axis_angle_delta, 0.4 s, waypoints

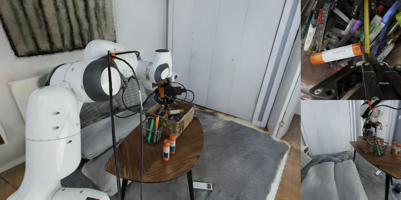R 699 100 99, 15 1 -99, -57 81 -8, 6. Camera -55 -319 603, 72 51 -47, 57 -82 -2

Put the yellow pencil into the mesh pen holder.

position: 0.0 -0.2 10.5; rotation: 0.58 -0.81 -0.05 5.8; gripper: 0.0
